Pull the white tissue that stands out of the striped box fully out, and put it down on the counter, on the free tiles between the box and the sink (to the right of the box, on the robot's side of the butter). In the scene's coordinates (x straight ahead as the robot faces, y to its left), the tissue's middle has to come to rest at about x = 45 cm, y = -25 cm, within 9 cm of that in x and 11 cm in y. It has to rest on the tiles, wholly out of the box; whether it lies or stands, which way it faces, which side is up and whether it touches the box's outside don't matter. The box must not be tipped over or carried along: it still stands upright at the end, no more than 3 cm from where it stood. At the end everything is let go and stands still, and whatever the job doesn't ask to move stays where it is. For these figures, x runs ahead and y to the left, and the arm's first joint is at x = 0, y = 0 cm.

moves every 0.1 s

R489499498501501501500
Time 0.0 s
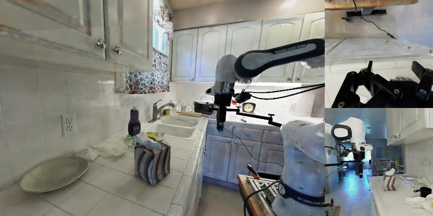C509 R565550400490598481467478408084e678473359

R479497495503501502500
R465496492505502503500
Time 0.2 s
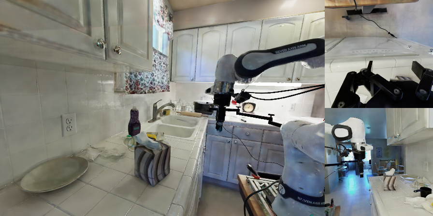C509 R563549400489598483467480408084e678473359

R454494488505503503500
R452494487504504503500
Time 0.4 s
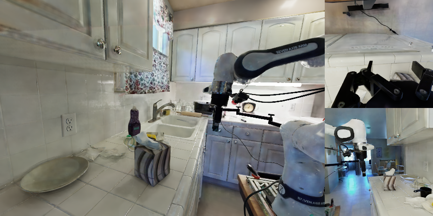C509 R557549398487598486467483407084e676472360

R449492487504505503500
R447491488504505503500
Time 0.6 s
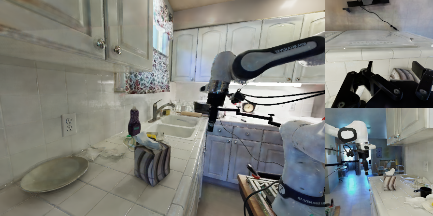C509 R553549397486598489466484407084e674470361

R445490488504505503500
R458492491502504502500
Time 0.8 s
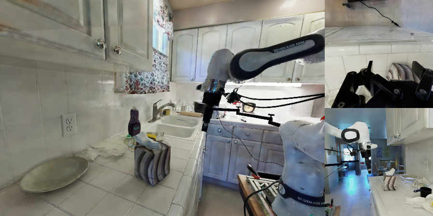C509 R546548395483598492464487407084e670468361

R457492491502503503500
R454492491503504503500
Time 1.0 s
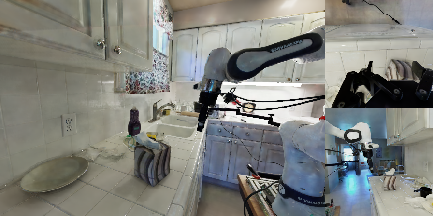C509 R539547394482598495463489408084e665466362

R448491489504504504500
R459493490502503503500
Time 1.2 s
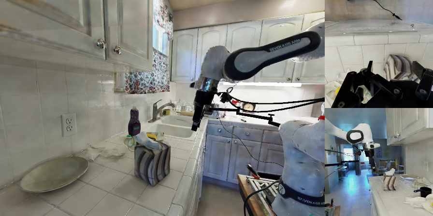C509 R535546393480598497463490408084e663465362

R457493490503503502500
R455492491503504503500
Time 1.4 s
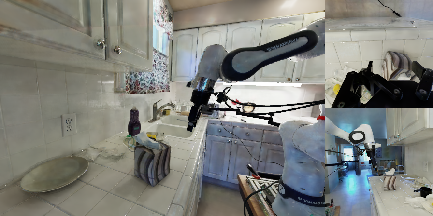C509 R528546390478598499462491408084e658464362

R448491490505505503500
R459493493504504502500
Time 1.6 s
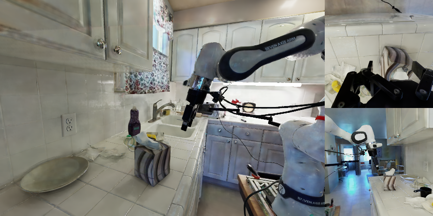C509 R522545388476597501460492409084e654463363

R458494494505503502500
R455493496506504503500
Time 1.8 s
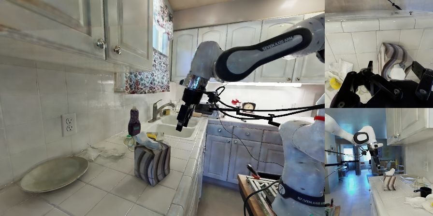C509 R519544387475597503460492409084e651462363

R450492495506504503500
R460493497505503502500
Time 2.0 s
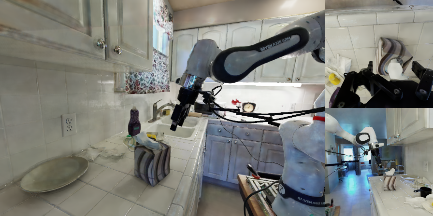C509 R512543385473596506458494409084e646461363

R461494498505503502500
R464494500505504502500
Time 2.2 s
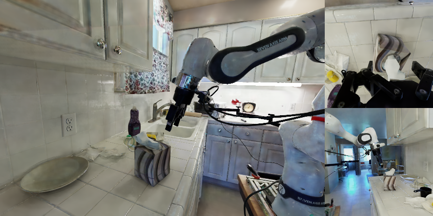C509 R507543384472596508458496409084e643461364

R466493500504504502500
R468494500504503502500
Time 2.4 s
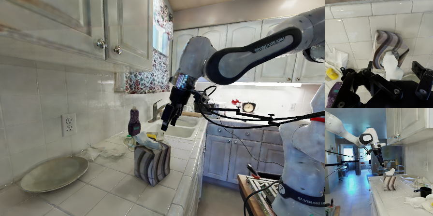C509 R503543383472595510457497410084e640461364

R472494501503503502500
R478495502503502501500
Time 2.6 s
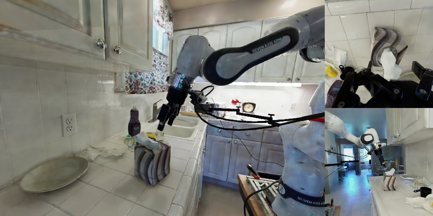C509 R501542383471595511456497410084e638461364

R481495503503502501500
R482495503503502501500
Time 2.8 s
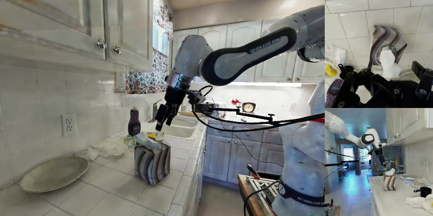C509 R499542382471595512456498410084e636461365

R482495502503502501500
R482495502502502502500
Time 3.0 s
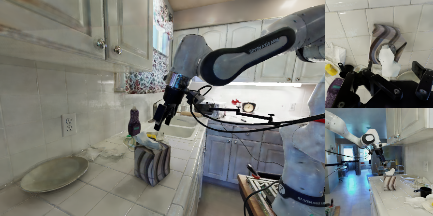C509 R497542382471595513455499410084e635461365

R482495502502502502500
R484496502502502501500
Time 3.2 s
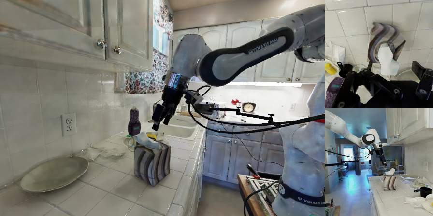C509 R496542382470594514455499411084e634461365

R487496503
R489496503
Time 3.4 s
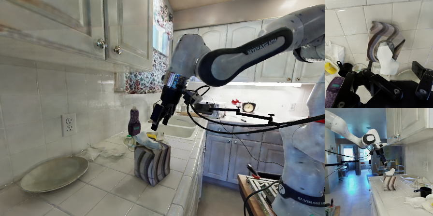C509 R495542382470594514455499411084e633461365

R491496504
R493496504
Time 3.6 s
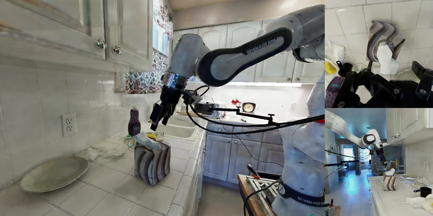C509 R495542382470594514455499411084e632461365

R493496504
R494496504
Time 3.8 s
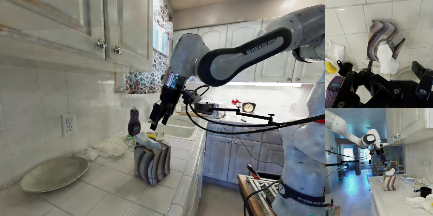C509 R494541382470594514455499411084e632461365

R494497503
R496499502
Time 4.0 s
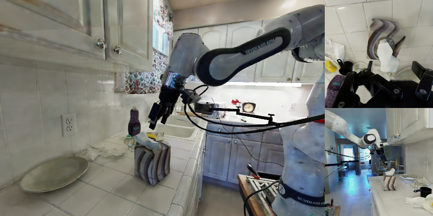C509 R493541382469594515454500411084e631461365

hold
hold
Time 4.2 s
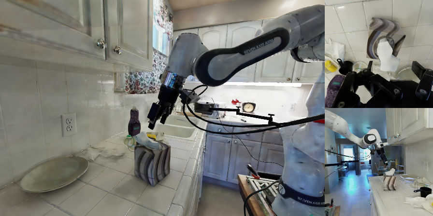C509 R493541383469594516454500411084e631461365

hold
R503500499
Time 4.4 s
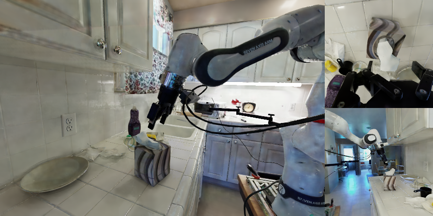C509 R492541383469594516454500411084e630461365

R503499499
R503499500
R503499500
R503499500
R502499500
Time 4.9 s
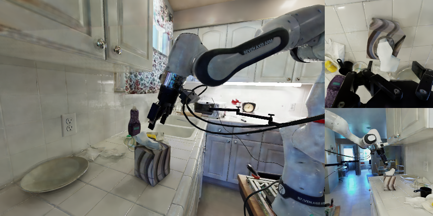C509 R493541383470594516454500411084e630461365

R502499500
R502499500
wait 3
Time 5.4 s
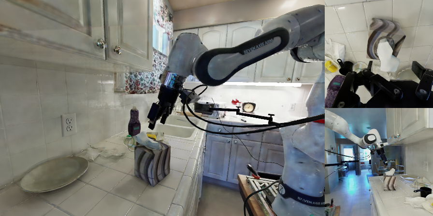C509 R493541383470594516454500411084e630461365

hold
hold
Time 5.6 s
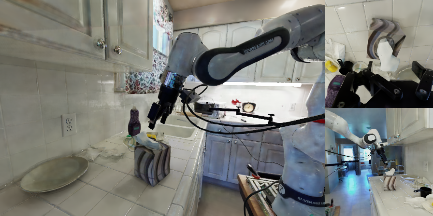C509 R493540383470594516454500411084e631461365

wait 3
R498510502
R496519505
R493529508
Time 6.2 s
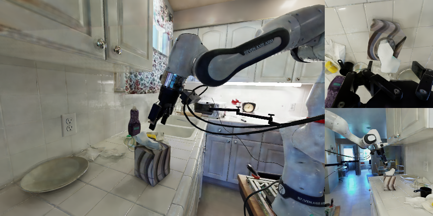C509 R494542383471594516454501411084e630461365

R489535510500501501500
R487530509
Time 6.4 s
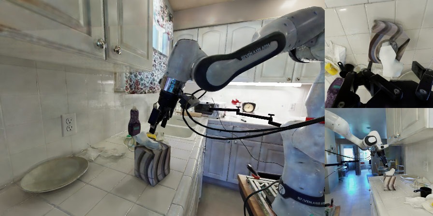C509 R493546384472595516453501412084e629461366

R486528508
R487524507500500503500
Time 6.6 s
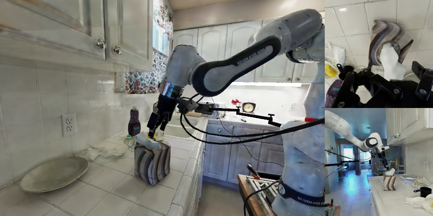C509 R492550385472595516453501412084e627461367

R487522506500500504500
R488520506500500503500
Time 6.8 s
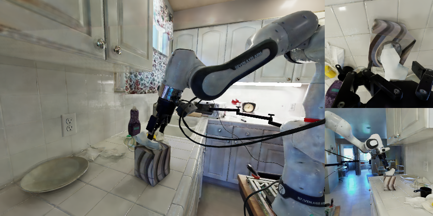C509 R492553386472595516453501412084e625461367

R490515505500500503500
R490513504500500503500
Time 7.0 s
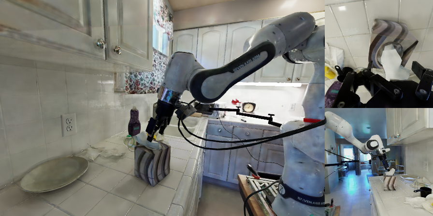C509 R491554386472595516453501412084e624461367

R490512504500500503500
R491513504499500503500
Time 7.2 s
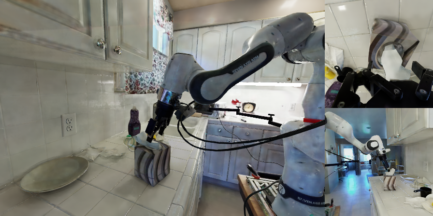C509 R491556387472595517453501412084e623461368

R490514504499500503500
R490515505499500503500
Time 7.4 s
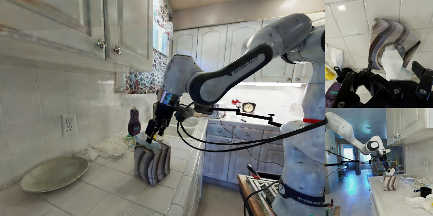C509 R491557387472595516453501412084e623462368

R491512504
R492509503
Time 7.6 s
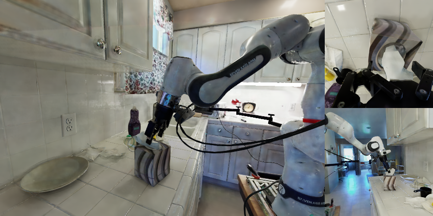C509 R490558387472595516452501412084e622462368

R492506502
R493505501500500503500
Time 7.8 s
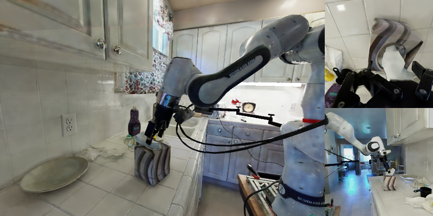C509 R490558388472595516452501412084e622462368

R493505501500500503500
R495505501
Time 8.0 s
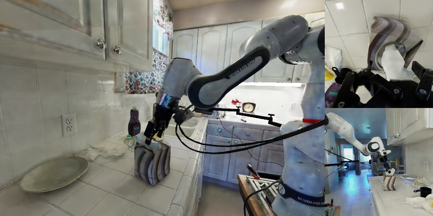C509 R489558388471594516452500412084e621462369

R496504501
R498502501
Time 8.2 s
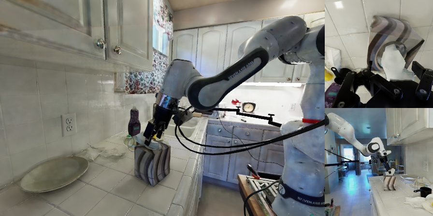C509 R488560388470594516452500412084e621462369

hold
hold
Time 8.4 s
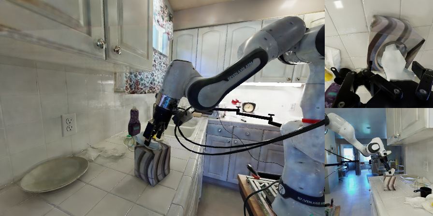C509 R488560388469594516452499412084e621462369

hold
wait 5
R500499499500500500460
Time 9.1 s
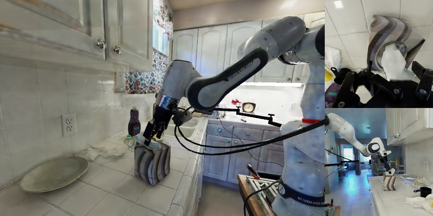C509 R488560388469594516452499412084e621462369

R500499499500500500460
R500499499500500500460
